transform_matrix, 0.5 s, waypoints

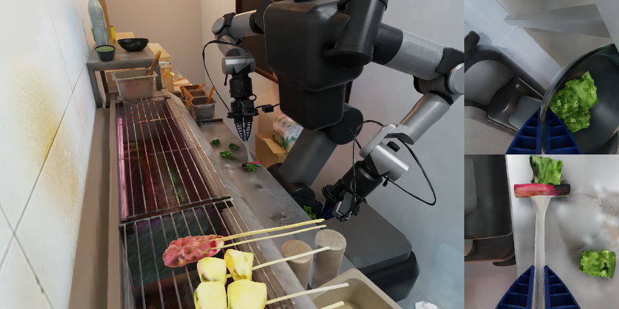R 142 -152 81, 3 31 -95, 99 -11 -1, 9. L 15 236 -57, 34 -30 -89, 67 -59 45, 3. Camera 552 832 583, -30 -83 -48, -94 34 -1
right matrix: 0.104 0.994 0.026 0.142 0.946 -0.107 0.306 -0.152 0.307 -0.007 -0.952 0.081; gripper: 0.009
left matrix: 0.666 0.666 0.338 0.015 0.746 -0.592 -0.303 0.236 -0.002 0.454 -0.891 -0.057; gripper: 0.003

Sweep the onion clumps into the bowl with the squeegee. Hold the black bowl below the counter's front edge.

right matrix: -0.275 0.957 -0.094 0.194 0.909 0.291 0.299 -0.036 0.314 -0.003 -0.949 0.082; gripper: 0.000
left matrix: 0.670 0.661 0.338 0.015 0.742 -0.594 -0.309 0.236 -0.003 0.458 -0.889 -0.057; gripper: 0.000
